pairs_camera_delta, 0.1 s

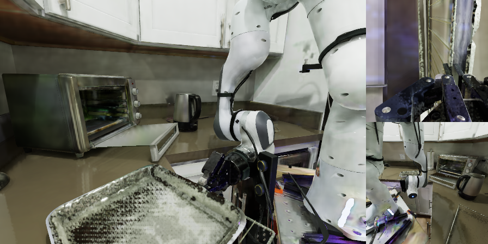R 28 146 372, -71 17 -68, -1 -97 -23, 9. Camera 264, 1 -97 -23

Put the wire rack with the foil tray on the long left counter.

position x=-5 y=+9 z=-6 rotation rx=+6.3 ry=+0.3 rz=-4.8 grip=+12
